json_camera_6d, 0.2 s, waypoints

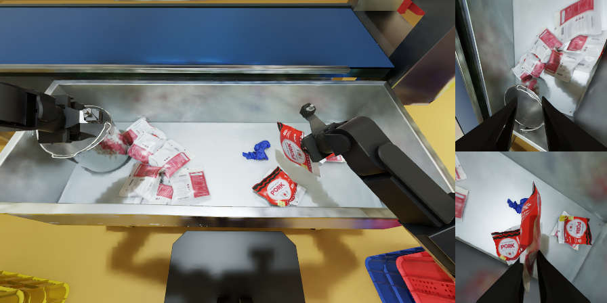R 234 -14 516, -12 11 99, 87 -47 16, 15. L -358 -61 450, 8 8 99, 4 100 -8, 40. Base. Camera 682, -1 -50 -87
{"right": {"position": [0.234, -0.014, 0.516], "rotation": [-0.481, -0.876, 0.042, 0.868, -0.470, 0.158], "gripper": 0.015}, "left": {"position": [-0.358, -0.061, 0.450], "rotation": [0.996, -0.048, -0.080, 0.042, 0.996, -0.080], "gripper": 0.040}, "base": [0.000, 0.000, 0.000]}

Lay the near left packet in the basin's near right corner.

{"right": {"position": [0.257, -0.006, 0.514], "rotation": [-0.406, -0.903, 0.138, 0.914, -0.402, 0.061], "gripper": 0.000}, "left": {"position": [-0.388, -0.055, 0.448], "rotation": [0.998, -0.042, -0.056, 0.041, 0.999, -0.021], "gripper": 0.040}, "base": [0.000, 0.000, 0.000]}
